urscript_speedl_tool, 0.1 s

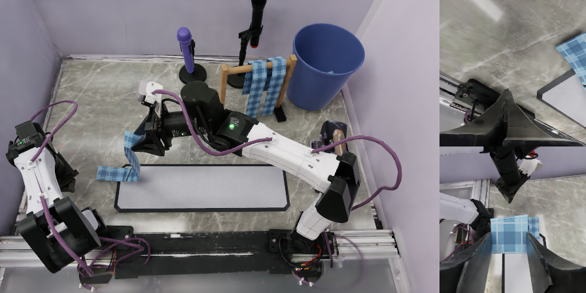R -160 643 376, -98 21 -2, 0 9 100, 44. L -392 888 345, -11 99 12, 72 0 69, 0. Camera 980, 5 87 49, 100 -6 0

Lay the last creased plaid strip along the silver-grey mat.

speedl(in_tool([-0.115, 0.010, -0.089, 0.01, -0.18, -0.01]), a=5) # right
rq_move(174) # right
speedl(in_tool([0.000, 0.000, 0.000, 0.00, 0.00, 0.00]), a=5) # left
rq_move(255) # left
